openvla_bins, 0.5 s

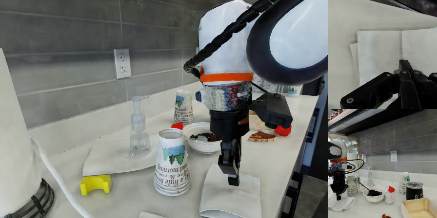R 153 154 412, 16 96 25, -47 29 -84, 0. Camera 320, -3 -95 -31

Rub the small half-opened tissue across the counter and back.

128 132 130 128 128 128 0
